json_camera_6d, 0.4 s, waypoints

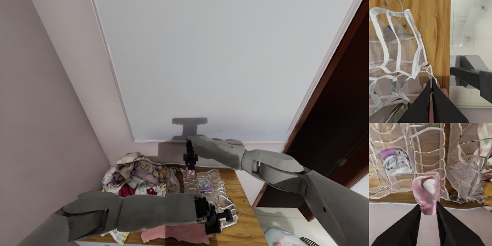R 44 321 764, 1 92 40, -100 0 2, 30. L 168 543 544, 45 80 40, -1 46 -89, 3. Base. Camera 799, -1 -89 -45
{"right": {"position": [0.044, 0.321, 0.764], "rotation": [-0.023, 0.401, -0.916, -1.000, 0.000, 0.024], "gripper": 0.030}, "left": {"position": [0.168, 0.543, 0.544], "rotation": [0.892, -0.397, -0.216, -0.012, 0.456, -0.890], "gripper": 0.003}, "base": [0.000, 0.000, 0.000]}

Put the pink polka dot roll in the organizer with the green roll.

{"right": {"position": [0.045, 0.372, 0.781], "rotation": [-0.014, 0.387, -0.922, -1.000, 0.015, 0.021], "gripper": 0.025}, "left": {"position": [0.168, 0.543, 0.544], "rotation": [0.892, -0.397, -0.216, -0.012, 0.456, -0.890], "gripper": 0.000}, "base": [0.000, 0.000, 0.000]}
